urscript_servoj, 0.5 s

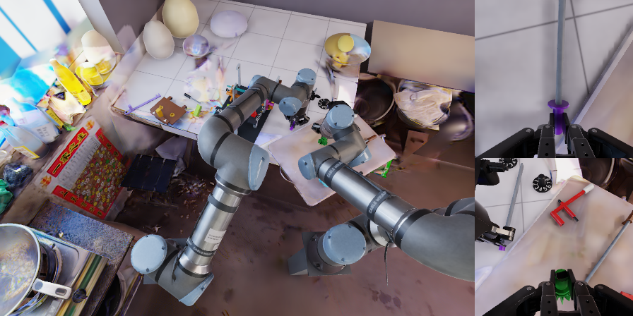R joints -68 -77 -137 -40 72 47, 450 -362 152, 36 -19 -91, -47 -89 0, 20. L joints -124 -146 -52 -74 89 0, 595 -267 27, -4 0 -100, -57 -82 2, 14. Camera -122 18 1068, 47 0 -89, -4 -100 -2
servoj([-1.1859, -1.3488, -2.3880, -0.6950, 1.2590, 0.8173]) # right
rq_move(196) # right
servoj([-2.1708, -2.5413, -0.9055, -1.2971, 1.5529, -0.0042]) # left
rq_move(213) # left

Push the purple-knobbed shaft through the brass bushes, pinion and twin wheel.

rq_move(255) # right
servoj([-2.1711, -2.5211, -0.8805, -1.3435, 1.5529, -0.0045]) # left
rq_move(255) # left
